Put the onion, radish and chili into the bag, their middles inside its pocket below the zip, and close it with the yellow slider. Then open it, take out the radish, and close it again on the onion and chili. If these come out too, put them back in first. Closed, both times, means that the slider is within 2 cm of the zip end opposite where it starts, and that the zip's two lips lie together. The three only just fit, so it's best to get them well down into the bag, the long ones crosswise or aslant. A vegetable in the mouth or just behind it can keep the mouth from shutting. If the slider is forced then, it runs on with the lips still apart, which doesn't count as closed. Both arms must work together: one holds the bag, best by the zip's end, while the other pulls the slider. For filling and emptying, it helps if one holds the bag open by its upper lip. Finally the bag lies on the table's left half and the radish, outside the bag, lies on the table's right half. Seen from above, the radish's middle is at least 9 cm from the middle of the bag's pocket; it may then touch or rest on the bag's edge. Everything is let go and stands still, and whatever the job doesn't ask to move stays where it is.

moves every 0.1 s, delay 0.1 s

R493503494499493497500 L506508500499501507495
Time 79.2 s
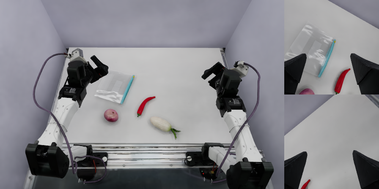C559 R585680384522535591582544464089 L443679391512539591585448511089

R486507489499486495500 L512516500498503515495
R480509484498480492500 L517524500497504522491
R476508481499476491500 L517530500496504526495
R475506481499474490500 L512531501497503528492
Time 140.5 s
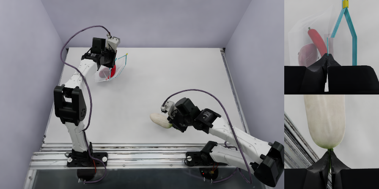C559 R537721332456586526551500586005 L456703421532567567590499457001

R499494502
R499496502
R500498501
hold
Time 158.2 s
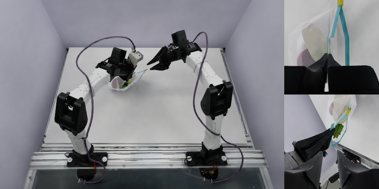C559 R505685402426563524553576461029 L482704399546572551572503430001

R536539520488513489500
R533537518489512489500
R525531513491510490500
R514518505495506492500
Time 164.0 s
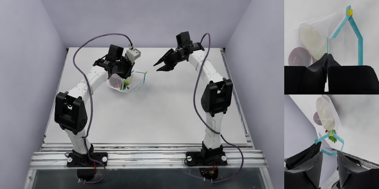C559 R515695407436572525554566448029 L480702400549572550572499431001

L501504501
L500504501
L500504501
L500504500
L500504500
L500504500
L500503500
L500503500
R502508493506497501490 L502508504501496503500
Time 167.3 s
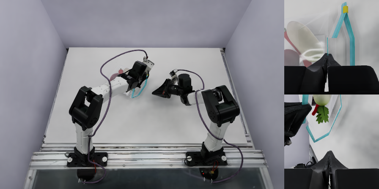C559 R511725386416535541542590510000 L489721404517570570583528452001

R497491502504500502500
R497492502504500502500
R498493502504500502500
R498495501
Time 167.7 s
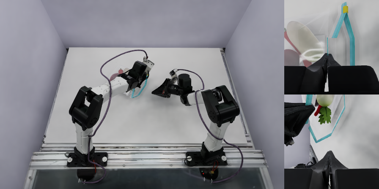C559 R511724386415533541541590512000 L489721404517570570583528452001

R499497501
hold
hold
L501498501
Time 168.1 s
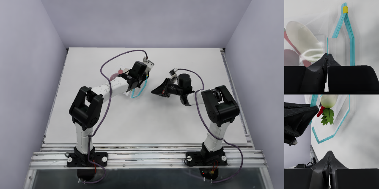C559 R510723386415531542540591514000 L489722404516570569583528452001

hold
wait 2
R489504507499501500500
R478507514498503500500
R468510521498504500500
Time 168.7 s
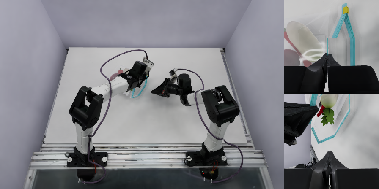C559 R509724386415532541540591513000 L489721404516570569583528452001

R463509528498506501500
R466505531500507501500
R469503532501507501500
R471503529502506501500
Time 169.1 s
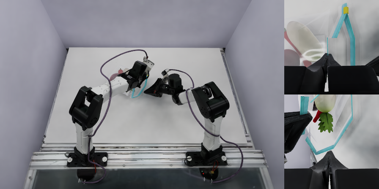C559 R497729390415534541541591509000 L489721404516570569583528452001

R473503527502505501500
R474504524502504501500
R475504523502504501500
R476503519502503501500
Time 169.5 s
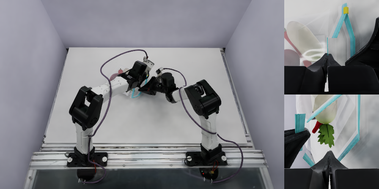C559 R490731395416534543541591508000 L489721404516570569583528452001

R477502515502503500500
R479500509503503500500
R481499506503503500500
R483499503503503500500
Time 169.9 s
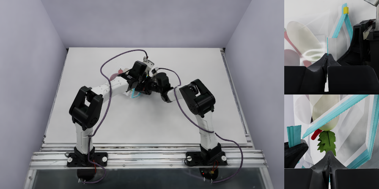C559 R484733396416534543541591508000 L489721404516570569583528452001

R484498503504503500500
R484497504504503501500
R485496505505503501500
R488497506504503501500
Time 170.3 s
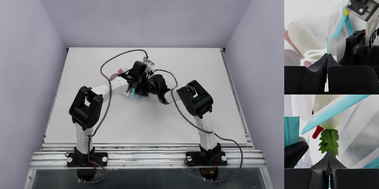C559 R479733394417534544541591509000 L489721404516570569583528452001

R489497506504503501500
R489498506503503501500
R488498506503503501500
R488499506502503501500
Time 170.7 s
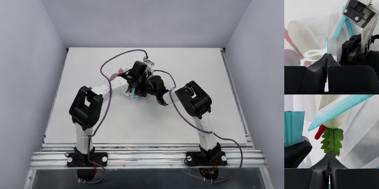C559 R477733393417532546541590510000 L489721404516570569583528452001

R487499506502503501500
R488499507502503501500
R491499507502503501500
R493499507
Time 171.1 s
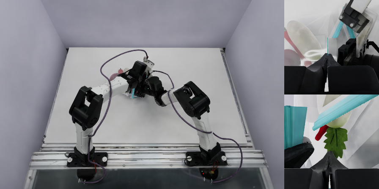C559 R475733393418532547541591511000 L489721404516570569583528452001

R494499506
R494499505
R494499505
R494498504
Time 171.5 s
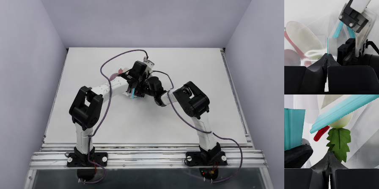C559 R474734394418532548541591510000 L489721404516570569583529452001

R495497503
R496496502
R498496501
R499496500
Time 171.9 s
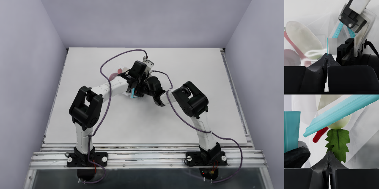C559 R474734395419531549541591510000 L488721405515570570583529453001

R499497500 L502500499
R499497500 L502500499
R499497500 L502500499
R499497500 L502500499
R499497500 L502500499
R499497500 L502500499
R499497500
R499497500
R500498500
R499498500
R505495504499499501500
R510492507
R516489508498499501500
R523487509497499502500
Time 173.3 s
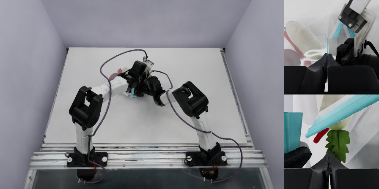C559 R474734395418531549541591511000 L488721405516570570584528453001

R530486505496499501500
R537484502496499501500
R544484497495499500500 L496501500
R548488492495499499500 L495502499
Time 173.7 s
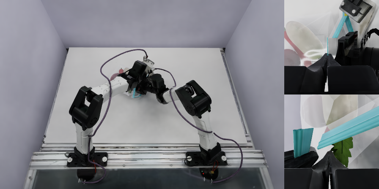C559 R479730397417529548538592510000 L490721405518569570584526453001

R551492487493499498500 L494501500
R553497482491499496500 L494500500
R554499479491499495500 L492496501499500501500
R555498477491499494500 L491491502498499500500
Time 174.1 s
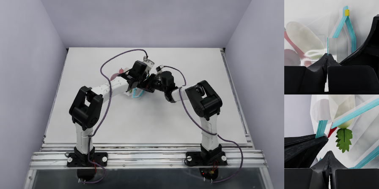C559 R492722396417529548537593507000 L490721404518569570584526452001

R544502479492498494500 L491490502
R544502477491499494500 L489481503497500497500
R544502475489499494500 L485475504497499495500
R540507474488500494500 L483476504497499495500
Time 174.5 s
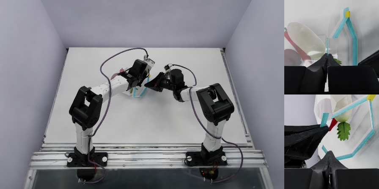C559 R501717394418531548538592506000 L490719405520570568584524451001

R543499474485502493526 L483468503497499493500
R543494472482504493526 L484461499497501492500
R544489466476507492523 L487456494497504490500
R546485465472509492500 L489453489498506489500
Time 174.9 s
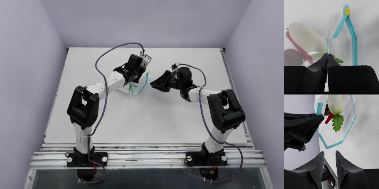C559 R512708390421537549541591497025 L487713407525572565585517450001

R544487464469511492500 L494457483499508489500
R541489467467512492500 L499462479500510489500
R534497473471511493500 L501471481500509491500
R533498474470511493500 L500474479500510491500
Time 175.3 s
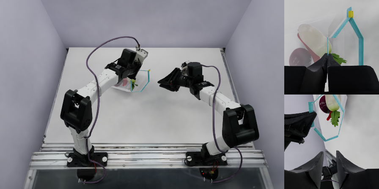C559 R520698384426546549543588481026 L487703404535569564583509444001

R533498474470511493500 L499478476499511491500
R530496479471510492500 L498480473499512491500
R526493482474509493500 L498477471500513490500
R518498486477506493500 L500475472500514490500
